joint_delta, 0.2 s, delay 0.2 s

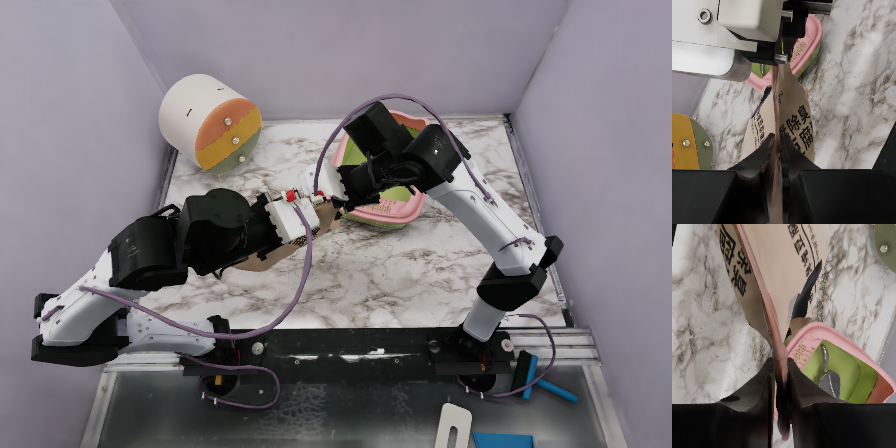R joints 51 98 125 -80 -20 -58, 218 5 342, 9 65 -75, 89 29 36, 10. L joints -73 60 94 -61 -21 17, 144 93 398, 60 -68 -43, -80 -43 -43, 6. Camera -175 10 951, 49 1 -87, -1 -100 -2

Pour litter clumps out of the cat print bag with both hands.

R504502493490487489490 L491505493502482503494
